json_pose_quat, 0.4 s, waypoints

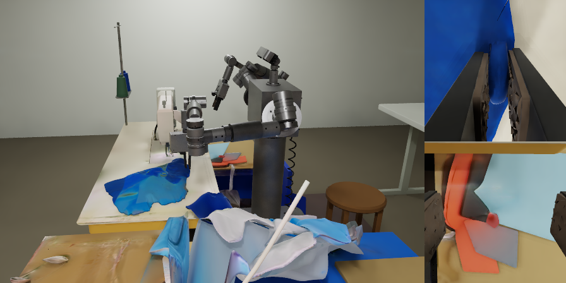R 170 -531 356, 35 0 -94, 0 -100 0, 61. L 375 144 259, 0 4 -100, -99 -14 0, 9. Camera 429 1714 951, -10 -93 -34, -99 11 0
{"right": {"position": [0.170, -0.531, 0.356], "rotation": [0.001, 0.984, 0.000, 0.177], "gripper": 0.061}, "left": {"position": [0.375, 0.144, 0.259], "rotation": [0.013, -0.755, 0.656, 0.013], "gripper": 0.009}}

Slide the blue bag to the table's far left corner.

{"right": {"gripper": 0.060}, "left": {"position": [0.437, 0.174, 0.260], "rotation": [0.013, -0.753, 0.658, 0.013], "gripper": 0.000}}
